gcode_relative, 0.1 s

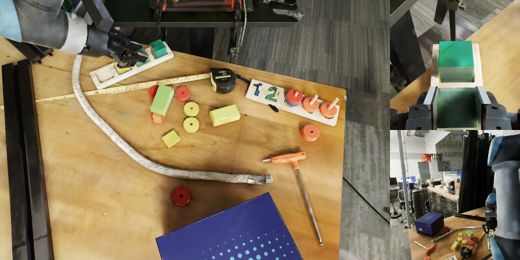R 293 -161 41, -36 62 -69, 87 50 -1, 30. Camera 774 -14 559, -45 0 -89, -1 100 0

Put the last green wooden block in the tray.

G91 G1 X0.0 Y0.0 Z0.0 A0.0 B0.0 C0.0 S45.3
